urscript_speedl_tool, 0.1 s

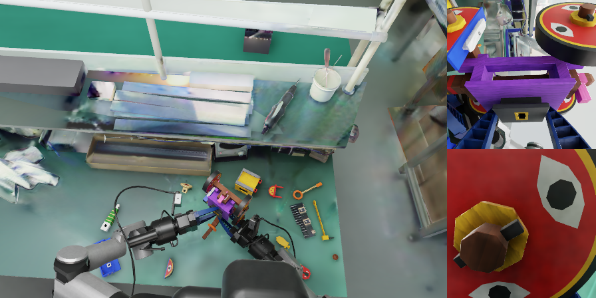R 22 1227 324, -75 -7 66, 53 54 65, 36. L -6 1102 299, 93 2 36, 2 -100 1, 56. Camera 1356, 2 89 45, 100 -2 0

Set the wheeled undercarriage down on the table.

speedl(in_tool([0.003, -0.004, 0.002, 0.00, 0.00, 0.00]), a=5) # right
rq_move(164) # right
speedl(in_tool([0.000, 0.000, 0.000, 0.00, 0.00, 0.00]), a=5) # left
rq_move(150) # left
